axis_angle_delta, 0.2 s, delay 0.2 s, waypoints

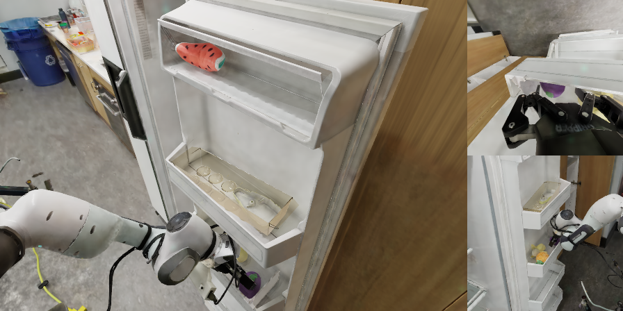R 700 -121 46, 35 -35 -87, 7 94 -35, 86. Camera 438 -421 915, 47 60 -65, 77 -64 -3

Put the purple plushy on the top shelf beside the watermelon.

position: 1.1 -0.6 -1.5; rotation: -1.00 -0.01 -0.09 1.2; gripper: 8.6
